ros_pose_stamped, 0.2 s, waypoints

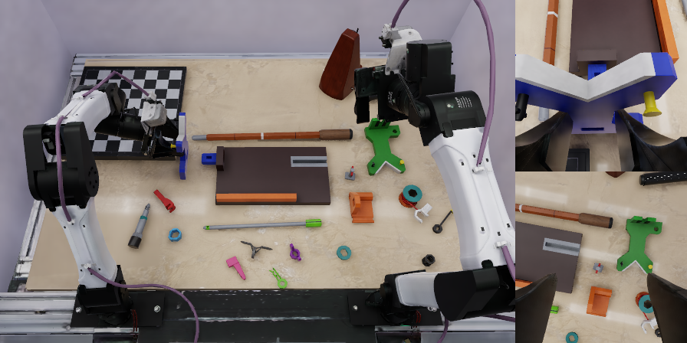R 344 -252 296, 75 13 -65, 18 -98 1, 87. L 379 184 99, 0 -94 -35, -100 1 -3, 40. Camera -165 -13 957, 48 1 -88, 0 -100 -1
right_pose: {position: {x: 0.3439, y: -0.2520, z: 0.2964}, orientation: {x: -0.904, y: -0.084, z: -0.419, w: 0.033}}
right_gripper: {position: 0.0872}
left_pose: {position: {x: 0.3787, y: 0.1839, z: 0.0993}, orientation: {x: 0.574, y: -0.588, z: 0.410, w: 0.396}}
left_gripper: {position: 0.0398}

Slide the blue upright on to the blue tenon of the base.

right_pose: {position: {x: 0.3439, y: -0.2519, z: 0.2962}, orientation: {x: -0.904, y: -0.084, z: -0.419, w: 0.033}}
left_pose: {position: {x: 0.3750, y: 0.1686, z: 0.0900}, orientation: {x: 0.559, y: -0.560, z: 0.429, w: 0.435}}
left_gripper: {position: 0.0283}
